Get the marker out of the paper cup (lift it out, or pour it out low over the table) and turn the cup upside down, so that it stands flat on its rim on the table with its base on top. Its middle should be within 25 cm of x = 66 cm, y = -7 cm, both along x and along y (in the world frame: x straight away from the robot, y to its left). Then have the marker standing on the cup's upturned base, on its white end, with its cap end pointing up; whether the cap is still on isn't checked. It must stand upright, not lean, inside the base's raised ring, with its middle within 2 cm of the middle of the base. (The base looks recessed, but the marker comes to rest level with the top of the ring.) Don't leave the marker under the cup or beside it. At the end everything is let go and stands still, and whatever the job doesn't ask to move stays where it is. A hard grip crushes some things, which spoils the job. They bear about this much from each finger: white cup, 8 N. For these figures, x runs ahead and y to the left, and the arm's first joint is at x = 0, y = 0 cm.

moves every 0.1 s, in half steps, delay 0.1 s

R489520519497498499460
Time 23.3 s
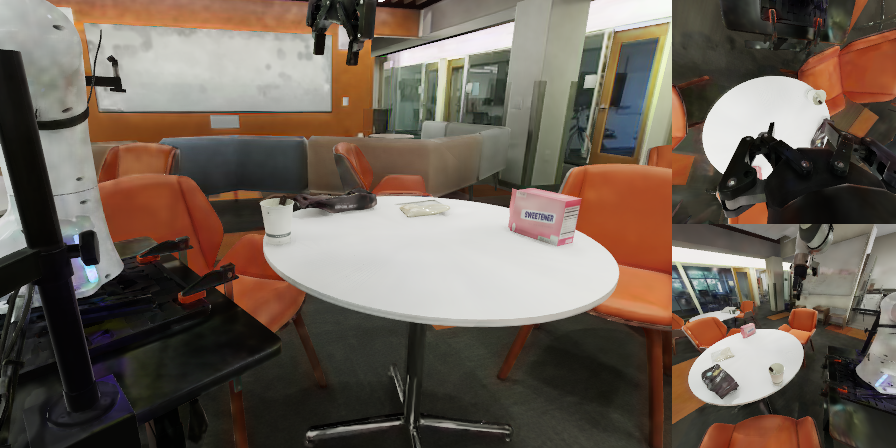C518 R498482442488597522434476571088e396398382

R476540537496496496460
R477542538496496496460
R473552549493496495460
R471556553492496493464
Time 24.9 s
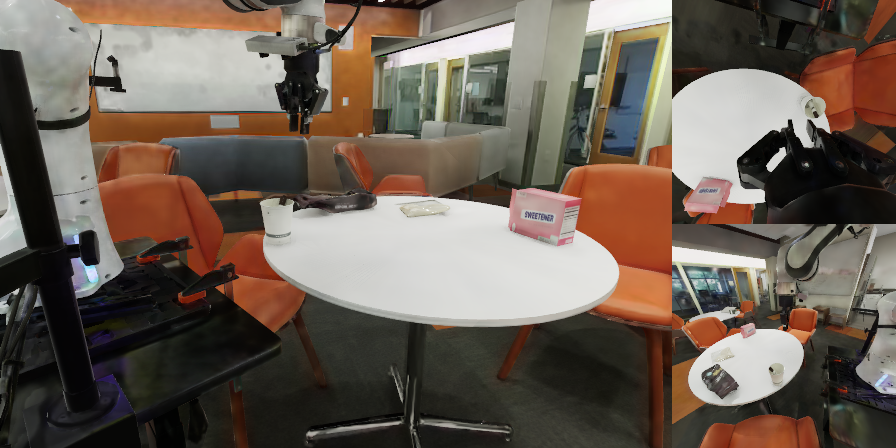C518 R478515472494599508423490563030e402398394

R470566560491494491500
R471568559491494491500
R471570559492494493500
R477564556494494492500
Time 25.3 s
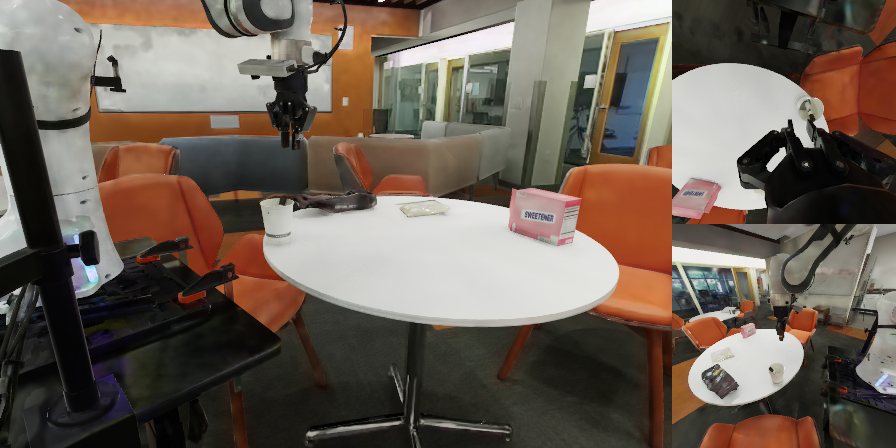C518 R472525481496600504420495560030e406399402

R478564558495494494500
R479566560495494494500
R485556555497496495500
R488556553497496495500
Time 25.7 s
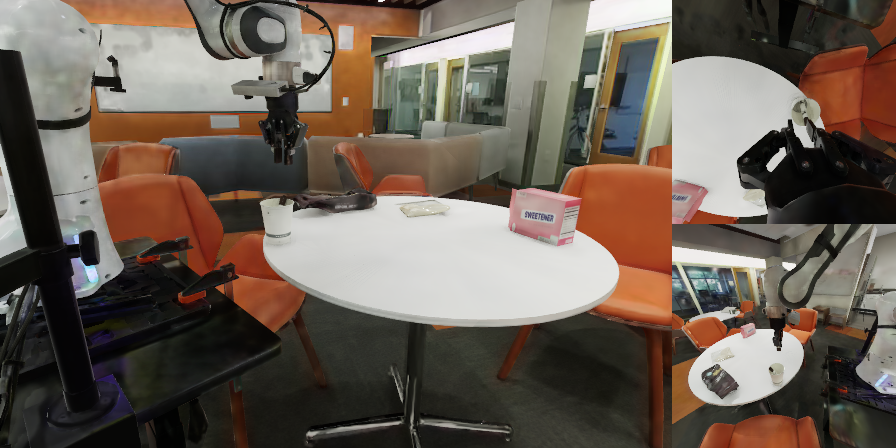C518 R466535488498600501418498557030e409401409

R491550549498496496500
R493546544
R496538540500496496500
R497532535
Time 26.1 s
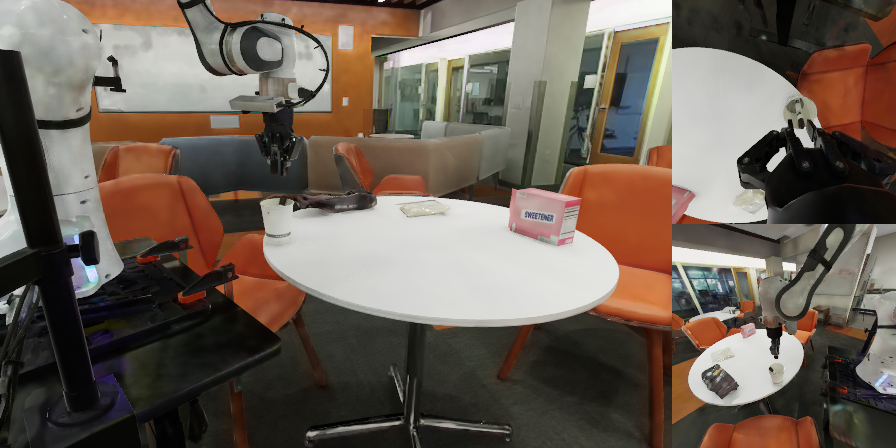C518 R463542493498600500417498555030e413403416

R500526531
R501520529
R502518526
R501516524501498497500
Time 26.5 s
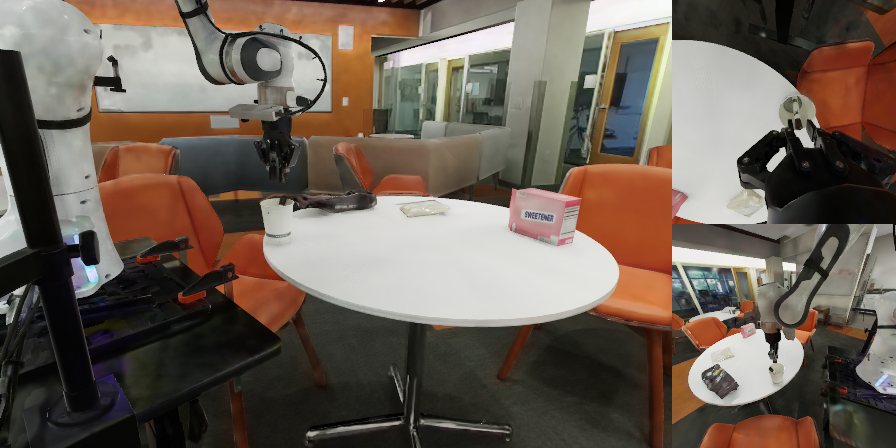C518 R462546496499600500416499554030e414405420

R501516524
R499516525
R502512521
R503506519
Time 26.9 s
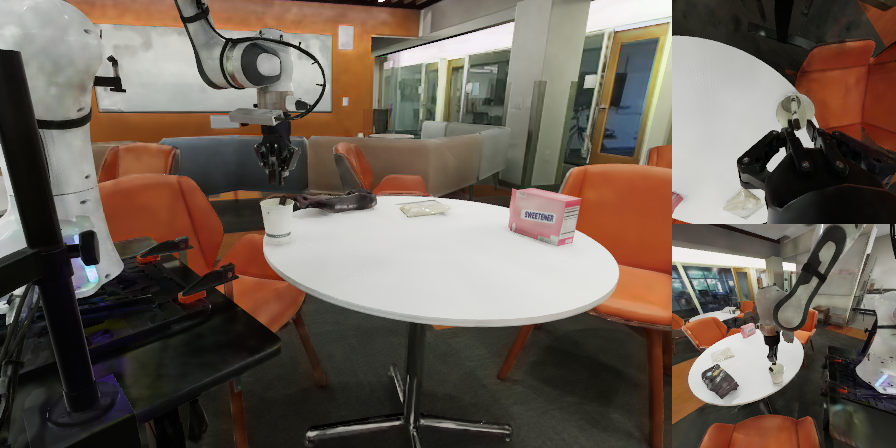C518 R461549497498600500415499553030e415406422

R505502515
R505500515
R504500513
R504500513
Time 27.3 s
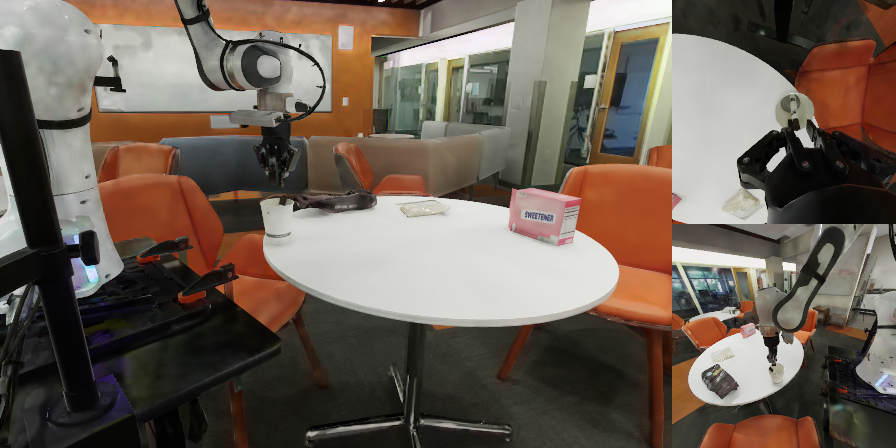C518 R461549498499600500415499553030e416407423

R504500512
R504500507
R502500504
hold
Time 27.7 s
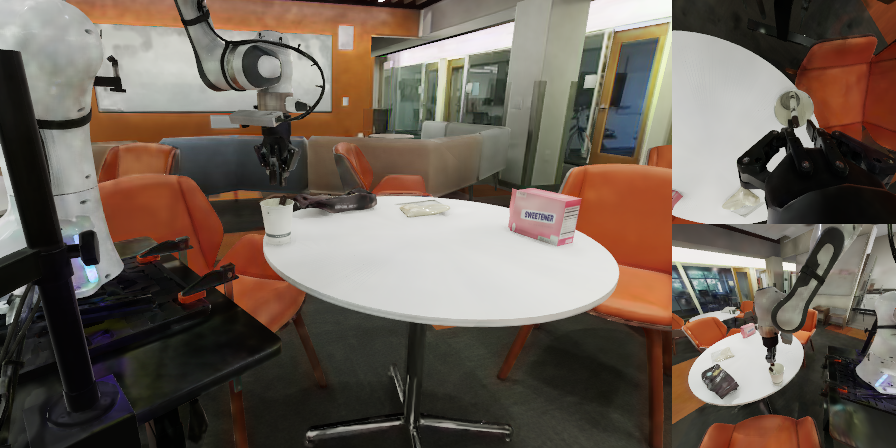C518 R461549499500600500415499553030e416407423

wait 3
R502514499
R503530501500502500500
R503546501
R504558500498504501500
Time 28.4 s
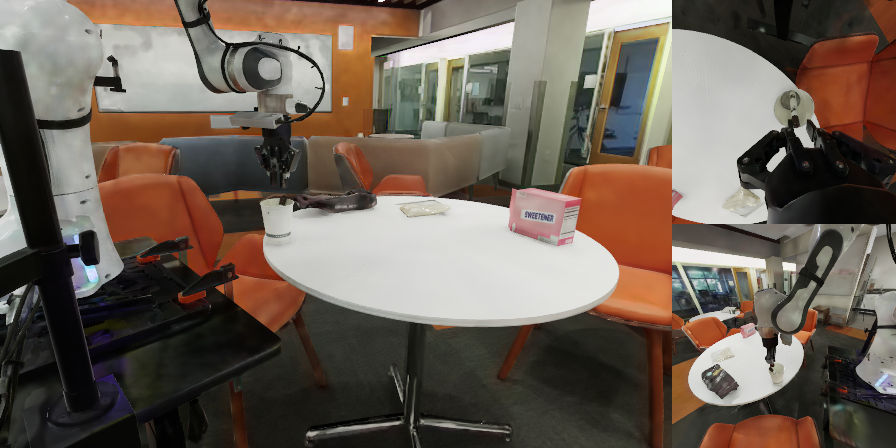C518 R462551500500600501416500554030e417408424

R504560500
R505554502
R506538504
R506530504
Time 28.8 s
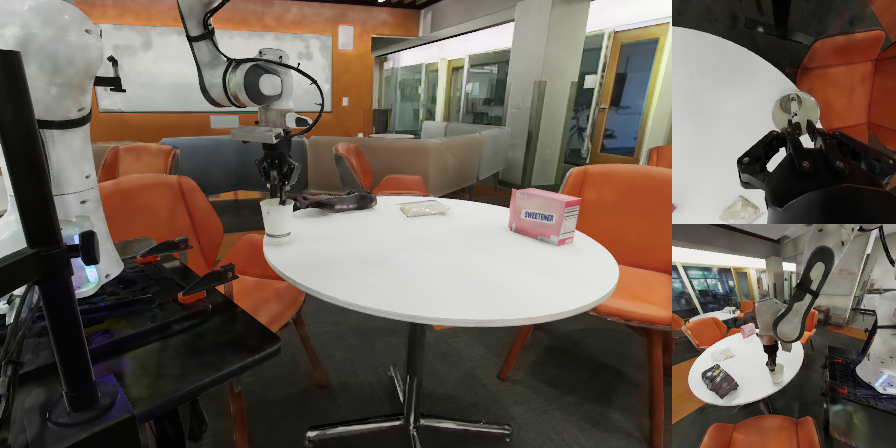C518 R461559500499600500416499555030e420411429

R505524502
R504522500
R504520500
R503520496
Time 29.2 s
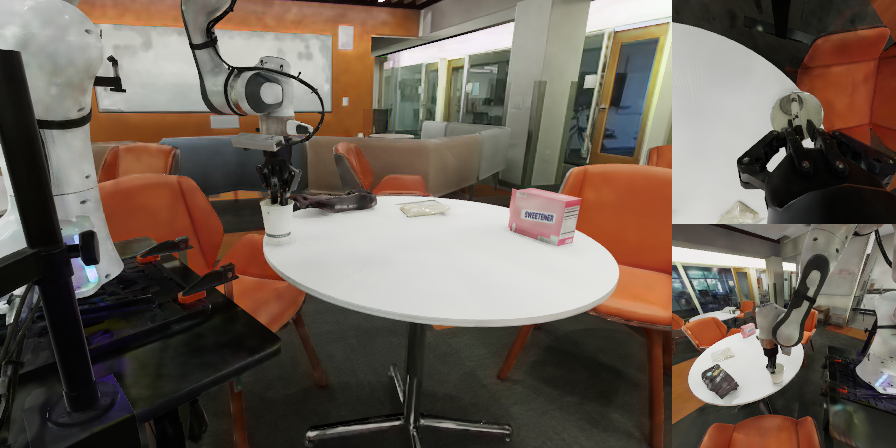C518 R461563500499600500416499555030e421413432

R502520495
R501520493
R501516493
R504510494
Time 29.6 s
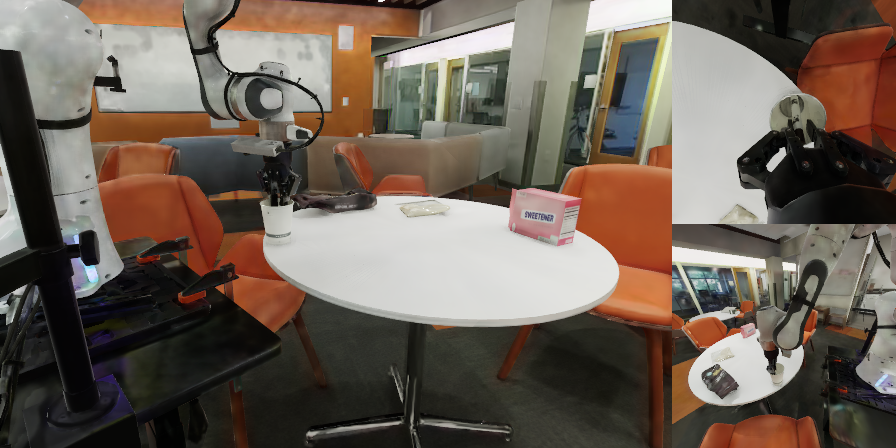C518 R461566500499600500416499555030e422415433

R504504494
R504500496
R504498496
R504498496
R503498496
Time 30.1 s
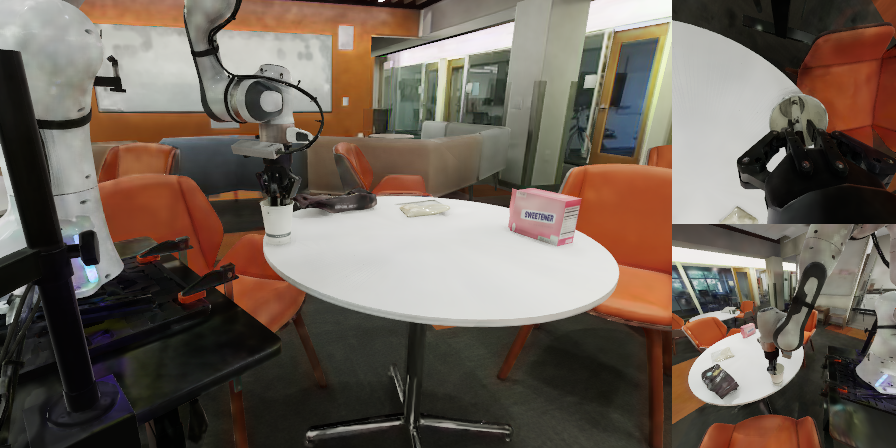C518 R461567500499600500416499555030e423415434

hold
hold
hold
hold
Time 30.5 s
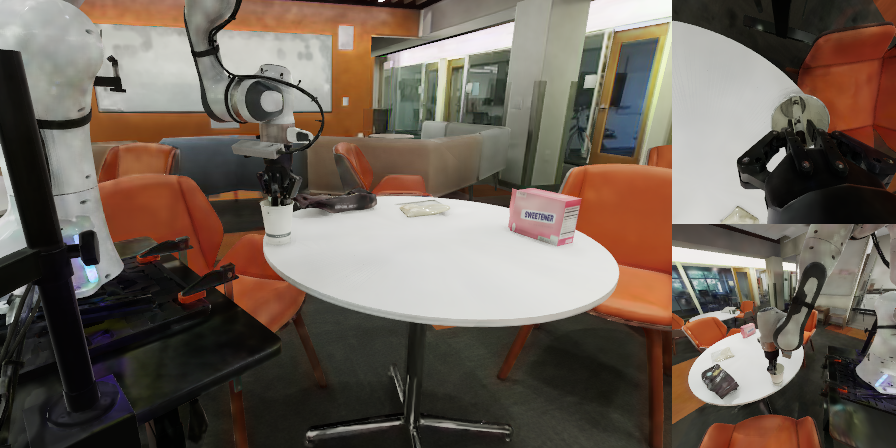C518 R462567499499600500417500555030e422415434

hold
hold
R499498498500500500470
R499498498500500500470
R499498498500500500472
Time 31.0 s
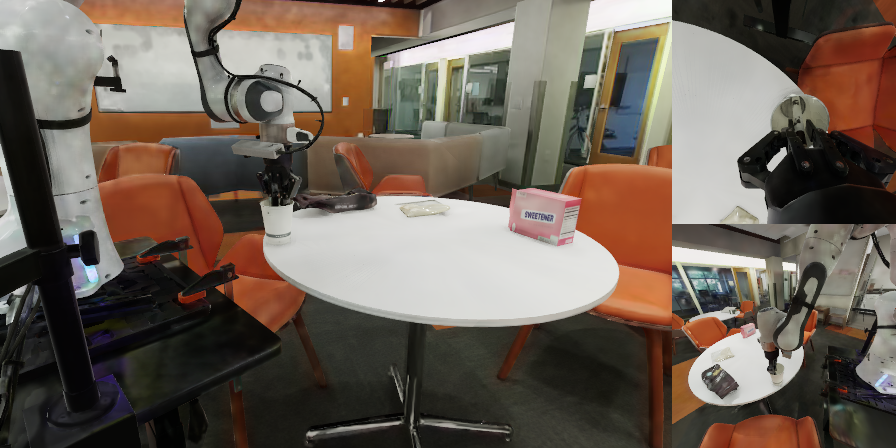C518 R462567499499600500416500555023e422415434

R499498498500500500482
R499498498500500500483
R499498498500500500483
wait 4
R499482498
R499466498
R499440498
R496420493
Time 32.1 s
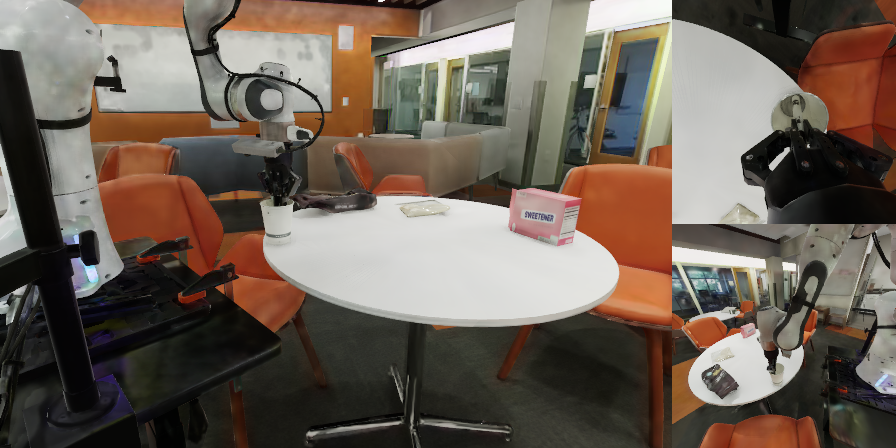C518 R462565500500600501416500555017e422414433

R495390489
R492368488
R498354487500496500490
R505348488503492501490
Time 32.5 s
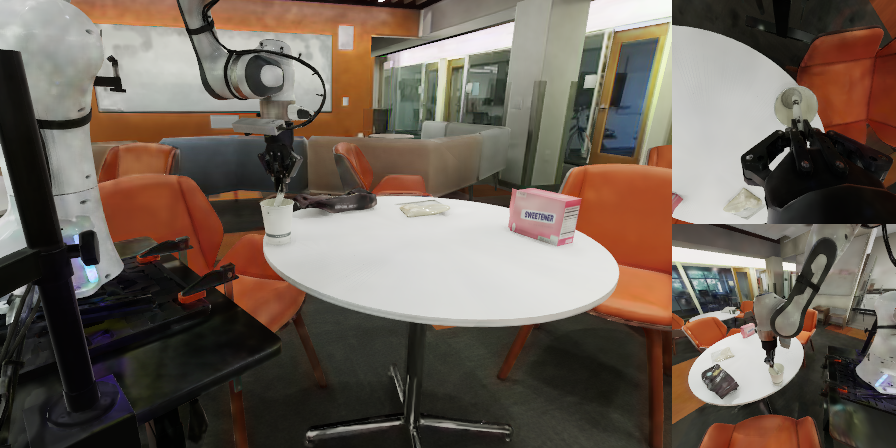C518 R463551501501600501417500555017e417409425

R532386488511478499490
R555424490517466498490
R573468490521460498490
R582494494524458499490
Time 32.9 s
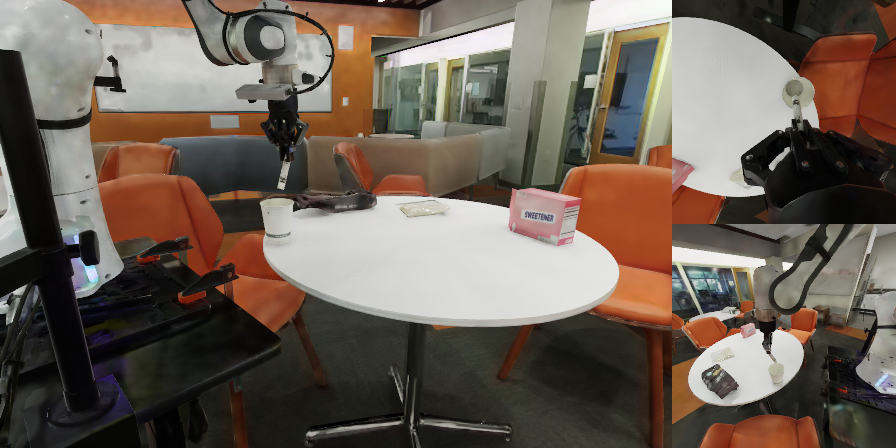C518 R469533501503600507411499546017e412403415

R589512503529456499490
R590520511530456498490
R593534516530454496490
R597544523529454495490
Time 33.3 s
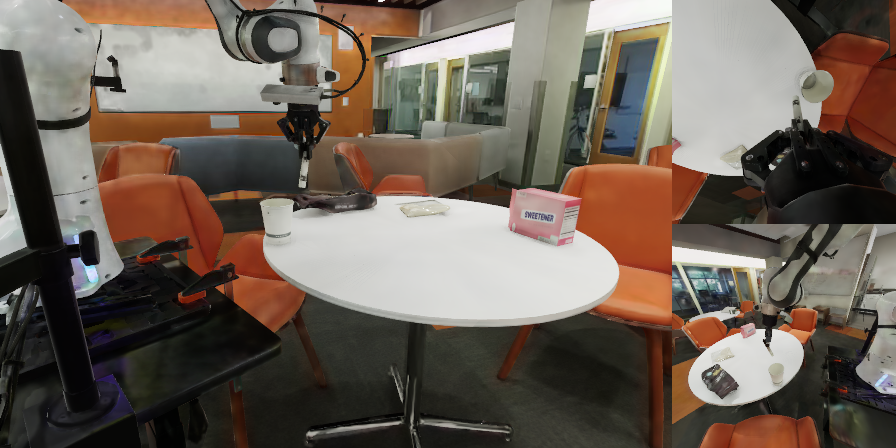C518 R481532499502598521404496526017e415403414

R572538528521466496490
R571548534521468498490
R571556538523468497490
R565554537523472497490
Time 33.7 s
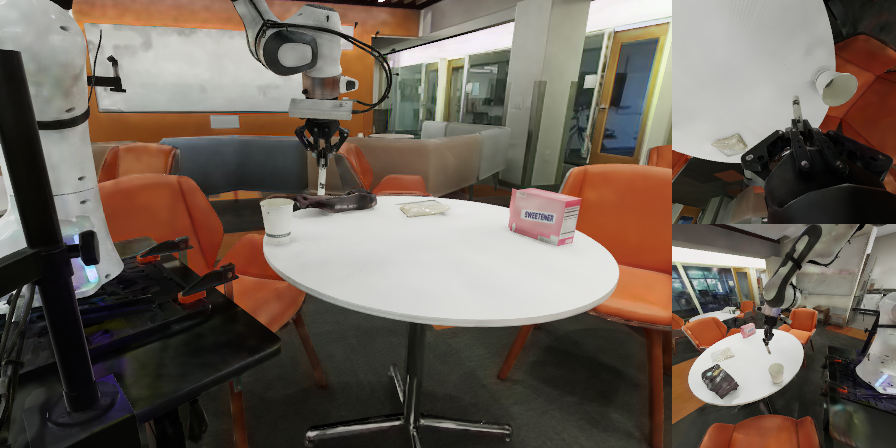C518 R491537499499595531400497508017e422406417

R573566533523472497490
R574574532523472497490
R572574536524472499490
R562576534520478499490
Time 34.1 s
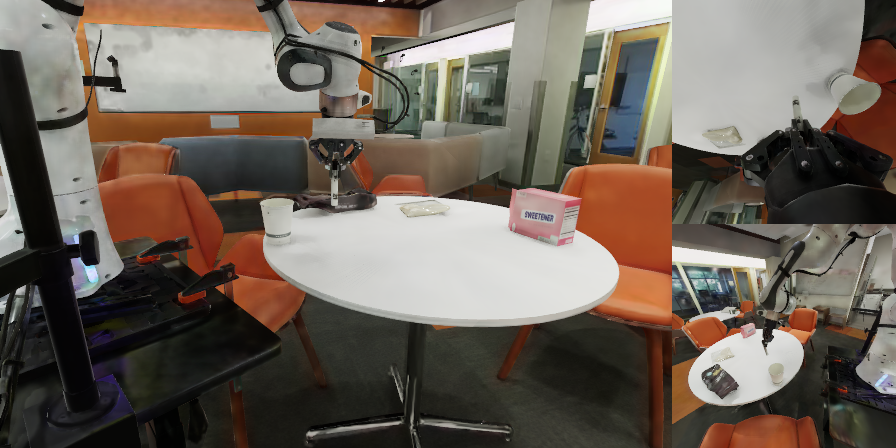C518 R499545499496592538400498493017e431412420

R548572534518484500490
R536562536516488501490
R529552535514492502490
R525536532513494500490
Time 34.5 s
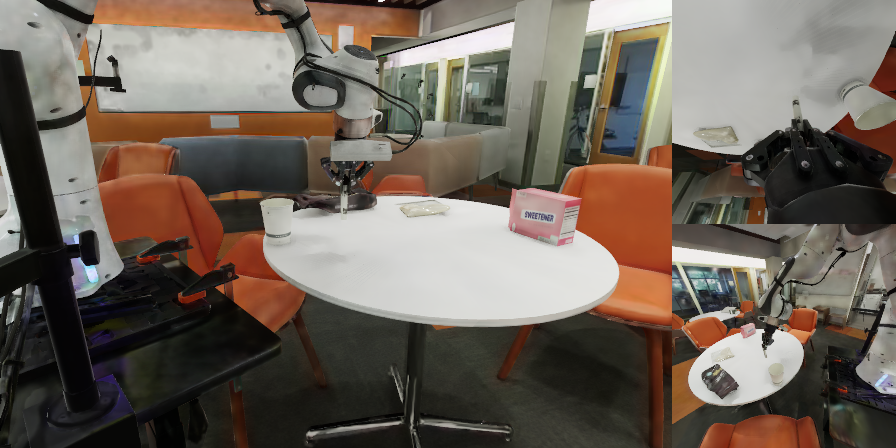C518 R504554500493591542401499485017e440418422

R522530529512498501490
R518526527511500499490
R514526524509500500490
R513526522509500500490
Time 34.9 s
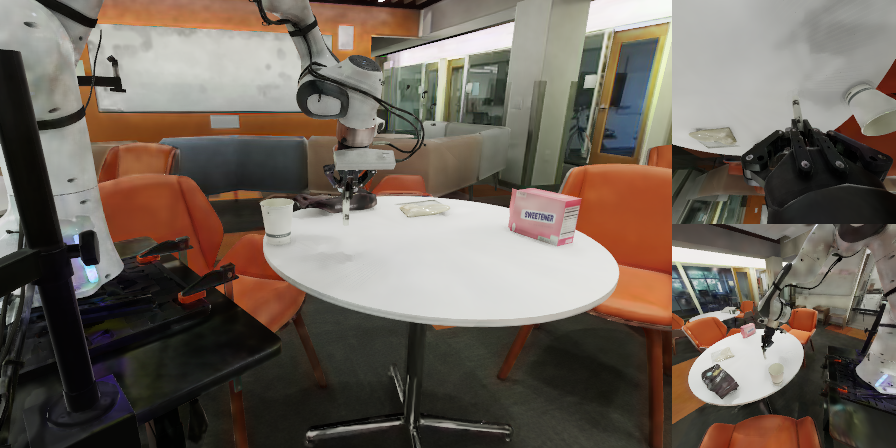C518 R506558501492590543402499483017e443421423

R513528522509500500490
R513528522509502500490
R513522522509502500490
R513518522510502502490
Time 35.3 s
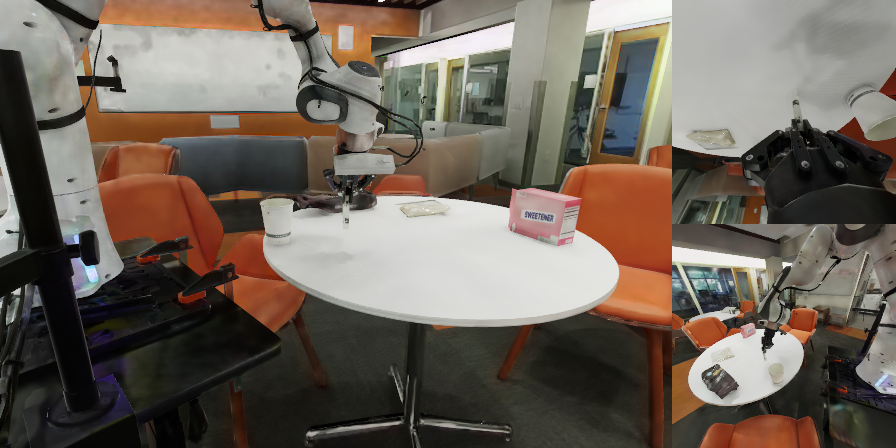C518 R506561501492590543402500482017e444423423

R515512521510502502490
R515508521510502502490
R514508520507502501490
R513506521507500501490
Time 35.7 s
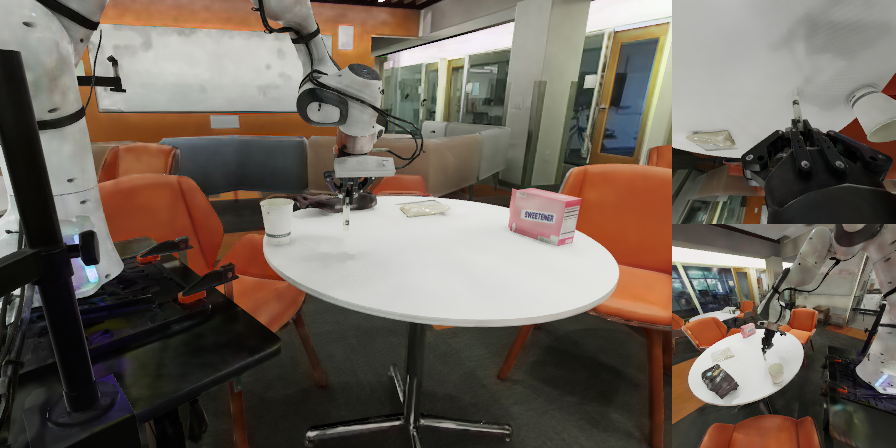C518 R506562502492590543401500483017e445424424

R511508517507500501490
R508508512
R505506506
hold
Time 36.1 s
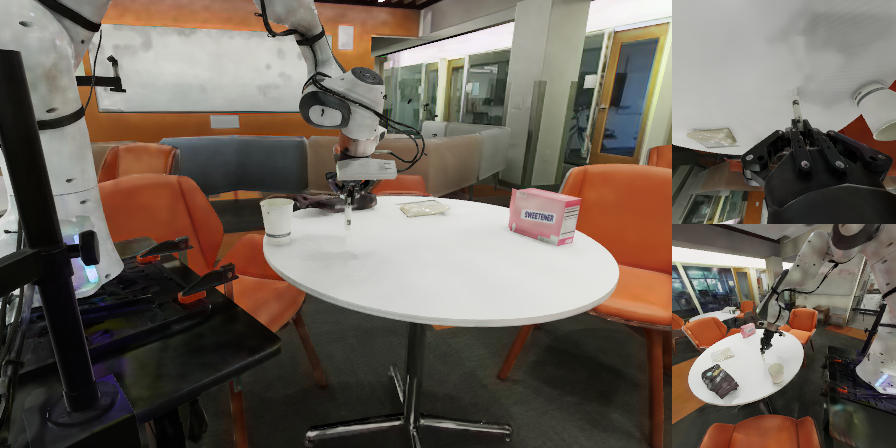C518 R507563504492588546401500483017e447425424

hold
R497496499
R497496499
R496496497
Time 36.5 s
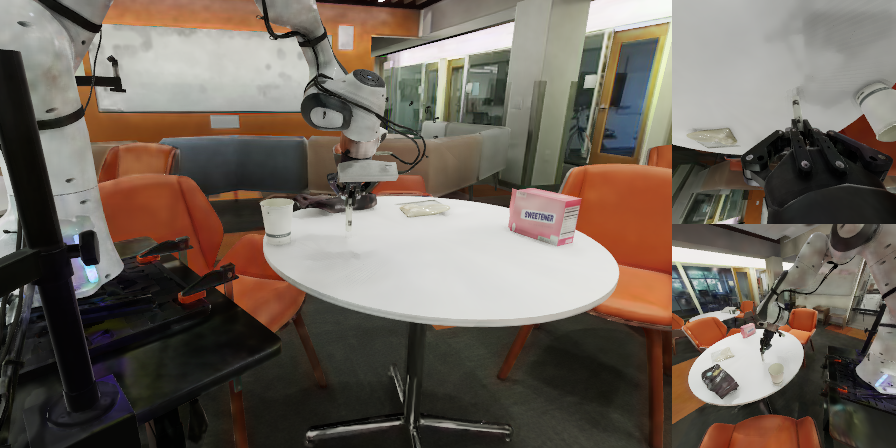C518 R508563504492588547401500483017e448426424

R496496497
R496496497
R496496497
R496496497
R496496497
R496502497
R496508497
R496514497
R496520497
R496524497
R496530497
R497532499
R497528499
R498522501
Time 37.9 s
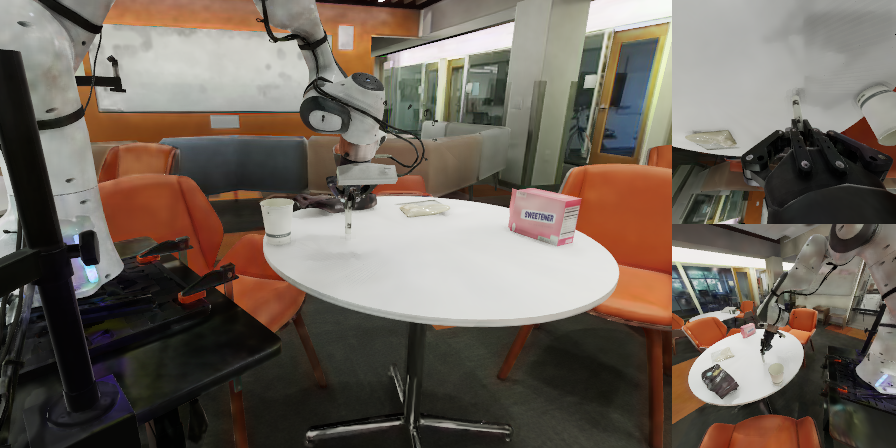C518 R507565504492588546401500483017e448427424

R501516502500500500540
R502512504500500500540
R504510503500500500540
R502510504500500500540
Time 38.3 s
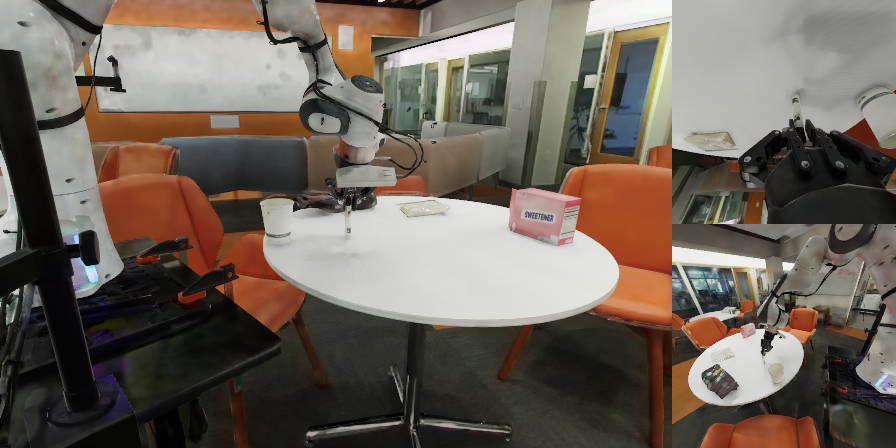C518 R507566504492588546401500483030e449427424

R504508503500500500535
R504506503500500500526
R504502504500500500517
R504500504500500500508
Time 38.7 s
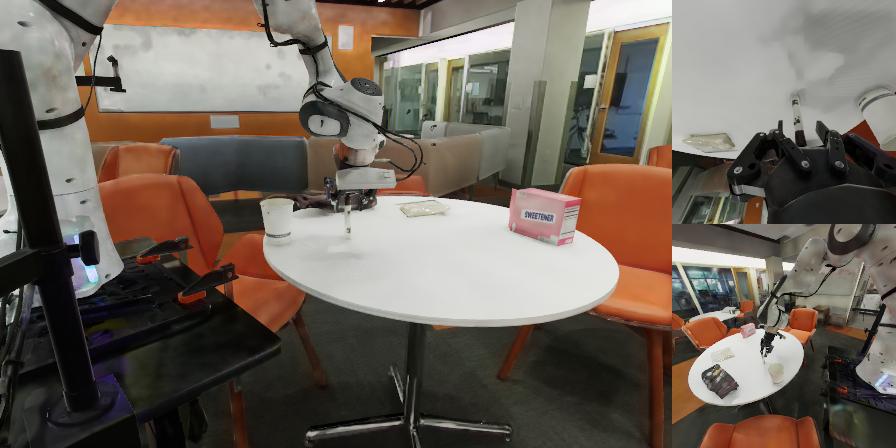C518 R507568503492588546401500483066e449428424

hold
hold
hold
hold
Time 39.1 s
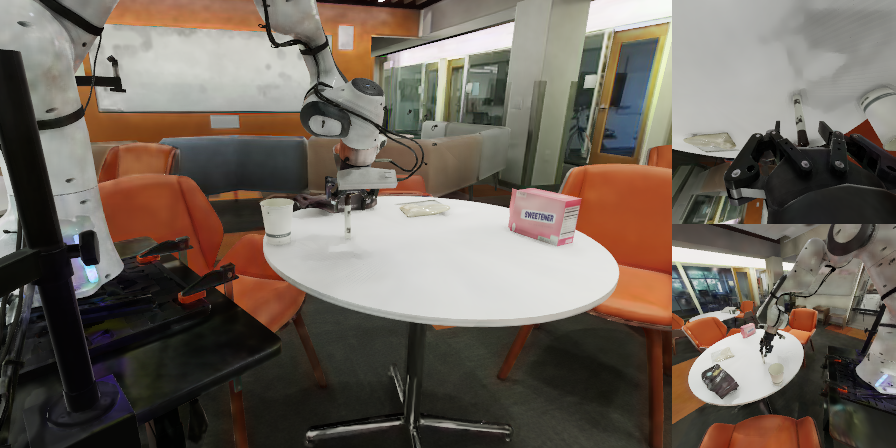C518 R508568504492588546401500483070e450428425

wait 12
R499482489
R502466481
R503442470
R502420459
R477404454495490498500
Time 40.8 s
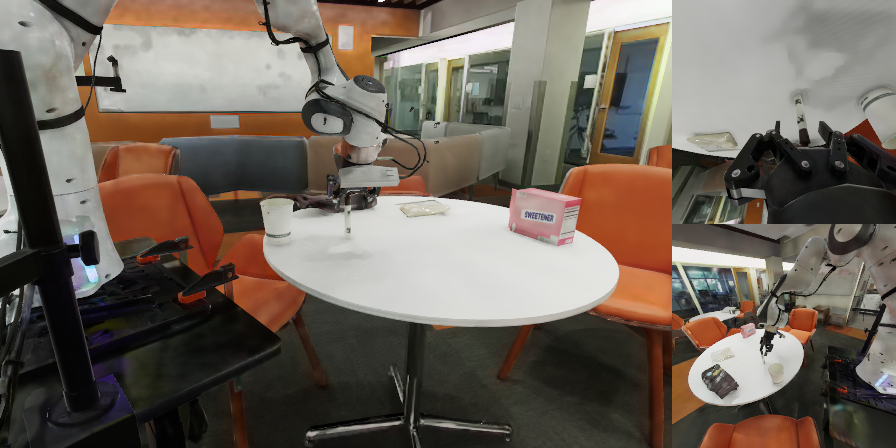C518 R509565503492588546401500483070e448427424

R453398450488480495500
R423410458482470491500
R401426467476462488500
R386446474475458486500
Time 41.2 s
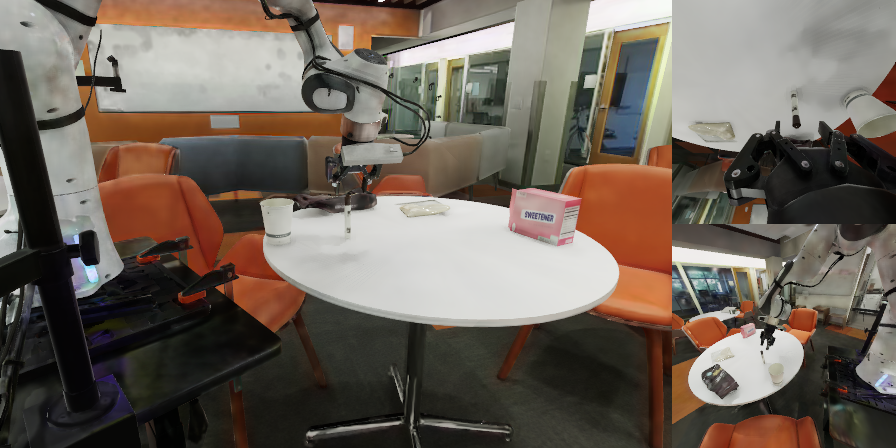C518 R506553499491591541404502473070e441419421

R382460479472458485500
R383474476474458484500
R386482474474458484500
R415486473481470489500
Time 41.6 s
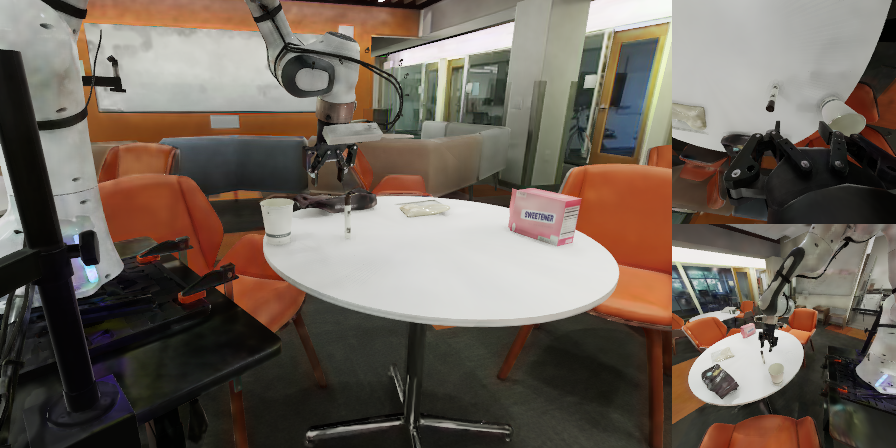C518 R491549499491596526412505452070e431413421

R419492473481472489468
R418496474481470489468
R429498475484474490470
R427498479484474490480
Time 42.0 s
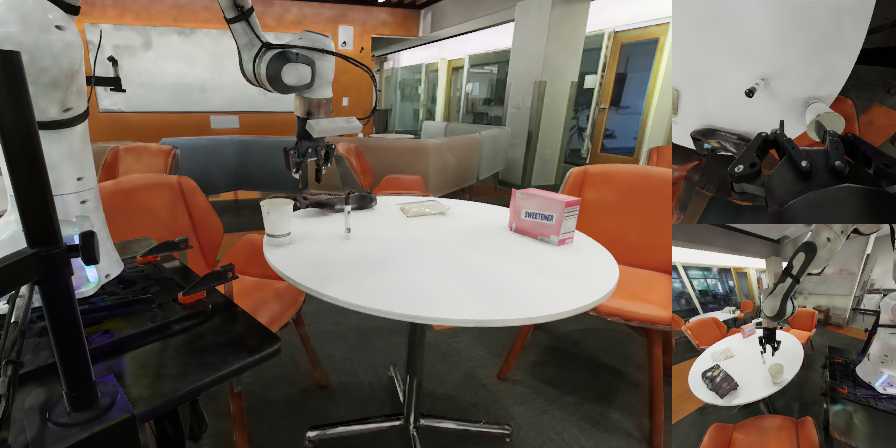C518 R480550498492599515421504438053e425410422

R432496480486476489490
R436494480487476491500
R444492481489480492500
R453492481492484493500
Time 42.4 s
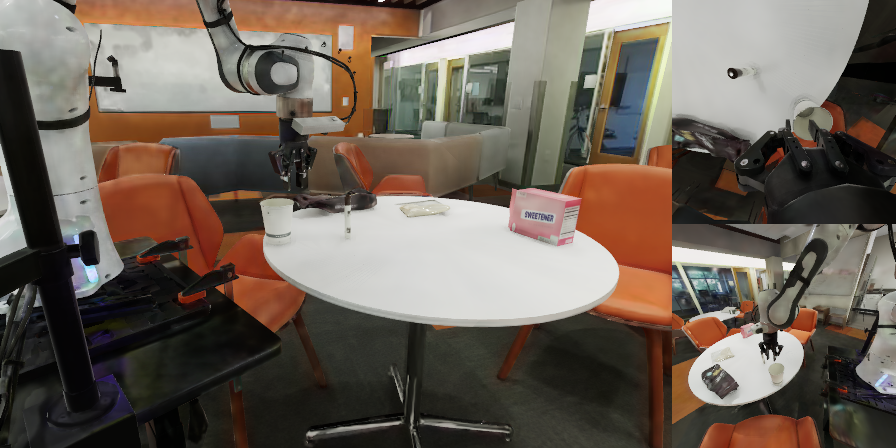C518 R470551498495600507430502429037e422409423

R461490479493486495500
R468490480493488495500
R470490481493490495500
R473490482494490496500
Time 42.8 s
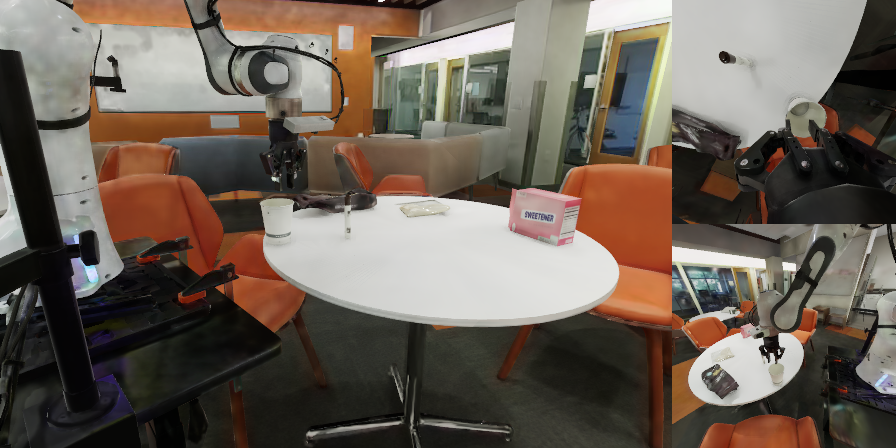C518 R465552498498600503435501424038e420408423

R471490483494490496500
R471490483494490496500
R478488482496494497500
R483488484
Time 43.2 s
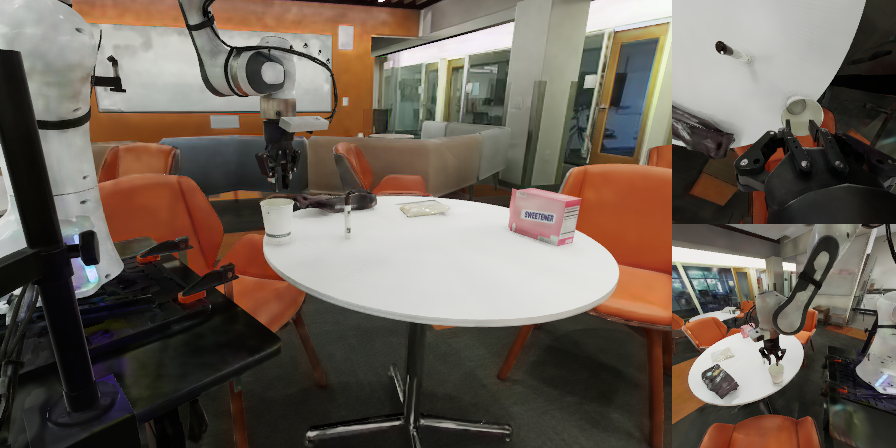C518 R463553498499600501438500421038e419408424

R489486483
R492486484
R492486484
R490486485
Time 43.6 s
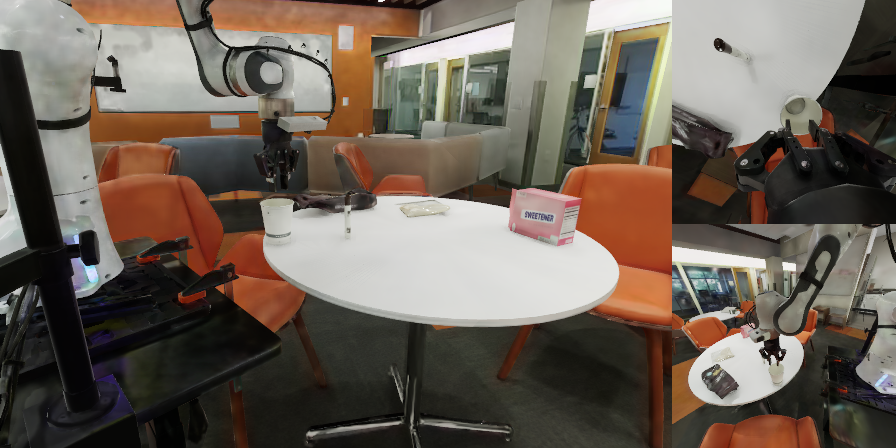C518 R462552498499600500439500421038e418408424

R491488487
R493490490
R495494494
hold
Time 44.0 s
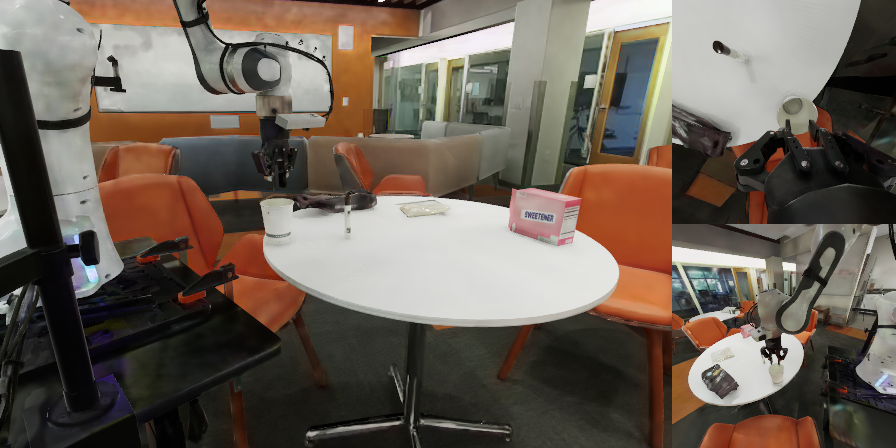C518 R461551496500600500439500421038e417407422

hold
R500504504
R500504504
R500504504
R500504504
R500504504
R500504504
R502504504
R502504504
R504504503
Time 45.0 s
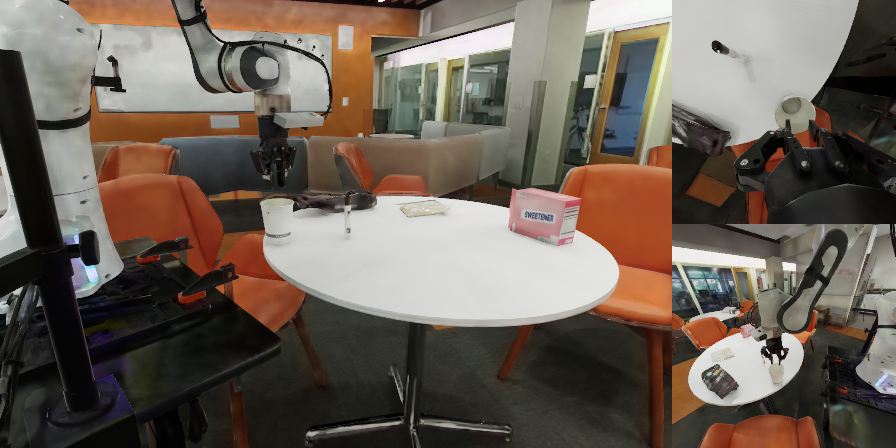C518 R460550495500600500439500420038e416406421

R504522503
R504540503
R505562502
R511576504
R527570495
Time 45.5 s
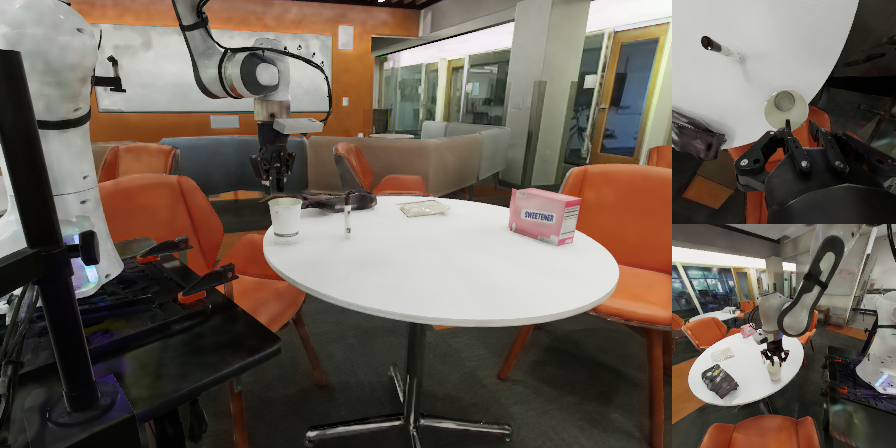C518 R460555495499600499439498420038e418408423

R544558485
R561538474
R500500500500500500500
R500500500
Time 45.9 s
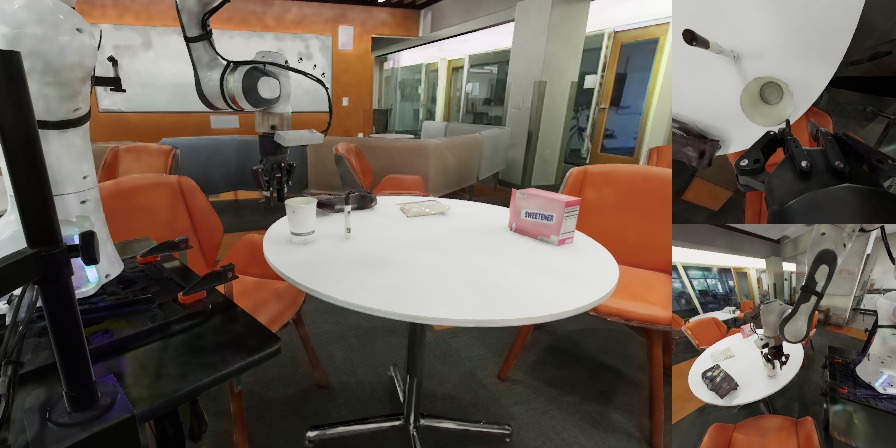C518 R461561493499600499439498421038e421410427

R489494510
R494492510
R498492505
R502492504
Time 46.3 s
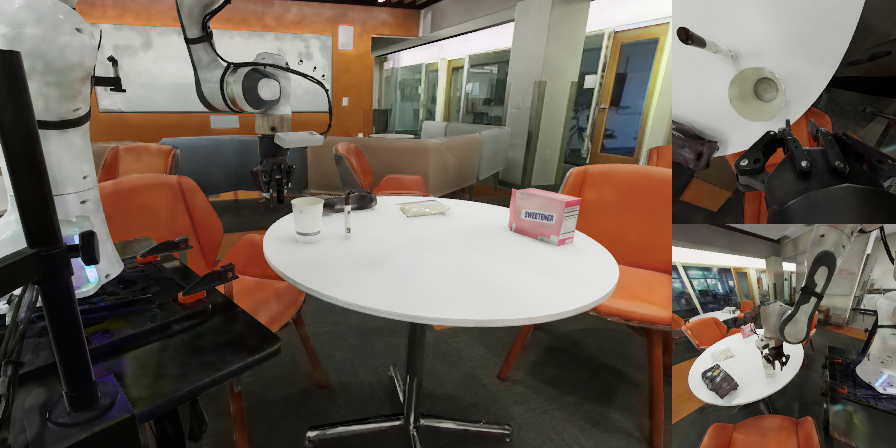C518 R460561494498600499439498421038e421411427

R502492504
R502492504
R502474504
R501454502
R511434504500508500500
R520422504500514500500
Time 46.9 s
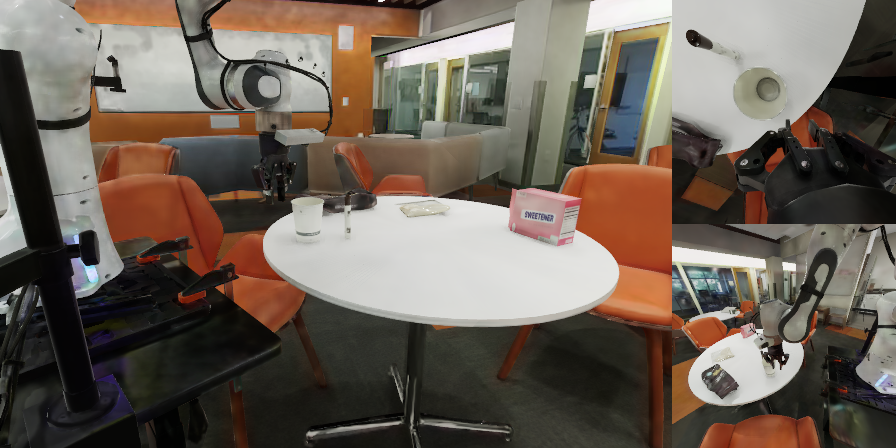C518 R460559494499600499439499421038e420410426

R542438512500528500500
R559460515502538499500
R552484510501534502500
R553502512501532502500
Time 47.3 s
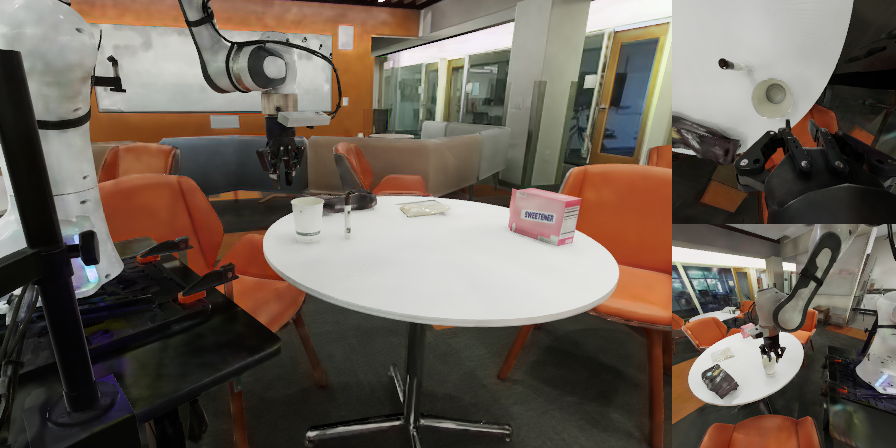C518 R466549497501600500430501429038e418407423

R547512514500532504500
R547518517500530504500
R542520517500526504500
R538518517500522504500
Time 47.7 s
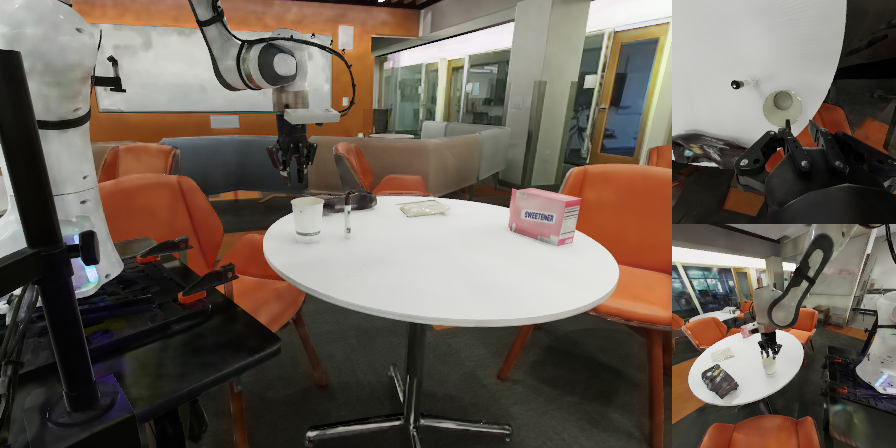C518 R473549498502600500420502439038e420409424

R531518513500520504500
R526516512500518504500
R523514511500516504500
R523514511500516504500
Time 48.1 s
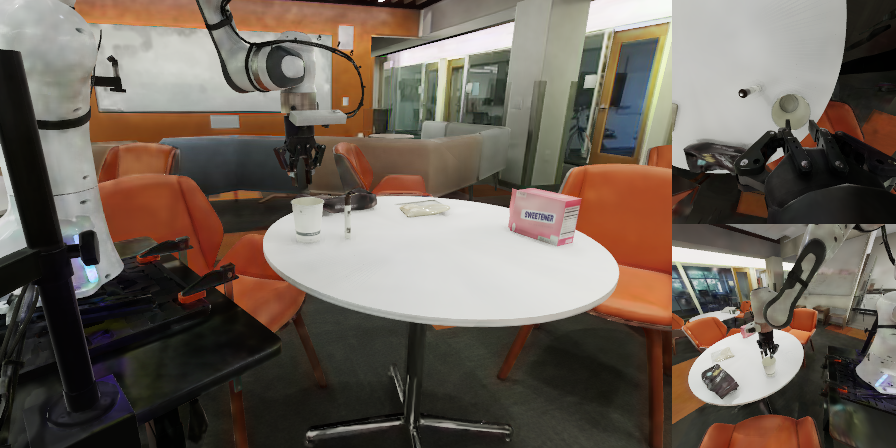C518 R477549500502600500415502447038e422410426

R523514511500514504500
R518514509500512504500
R513514507500508504500
R506514504500506504500
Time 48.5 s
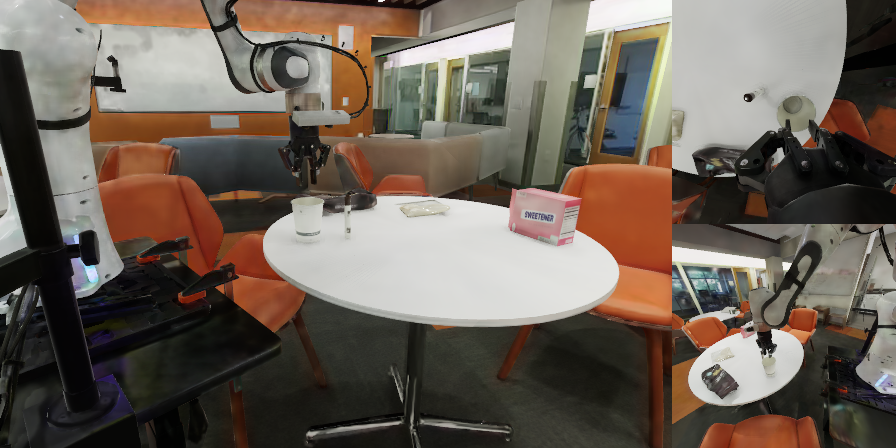C518 R480550501503600500413502451038e423411427

R504512503500504504500
R503512501500504504500
R504510503500504504500
R504510503
